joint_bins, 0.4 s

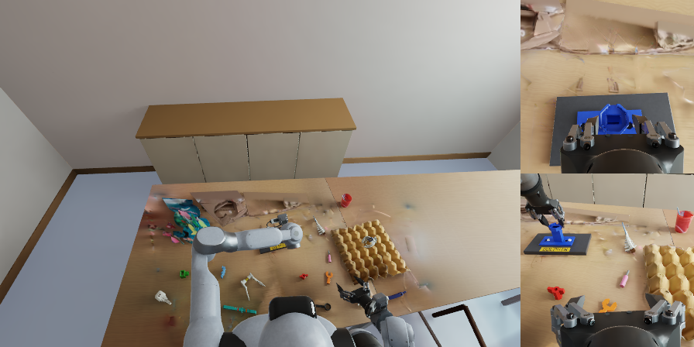R joints -118 72 70 136 24 -31 -37, 299 -317 138, 78 23 -57, 28 -96 0, 90. L joints -23 -81 76 -81 -147 -6 -74, 576 -40 81, 49 11 -87, 21 -98 0, 49. Camera -54 53 1290, 66 -1 -75, -4 -100 -2

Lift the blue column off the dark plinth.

128 128 128 128 128 128 128 255 128 126 127 130 127 129 130 135
